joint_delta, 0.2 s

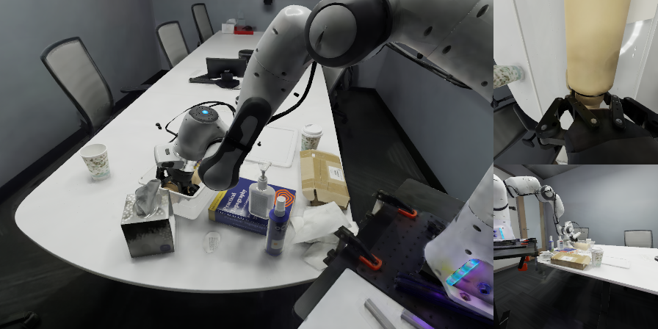R joints 9 67 5 -87 -29 178 -74, 714 227 44, 39 15 -91, -85 -32 -42, 65. Camera 91 543 641, 56 -59 -58, -71 -70 3

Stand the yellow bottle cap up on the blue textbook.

R468470548505508400469459
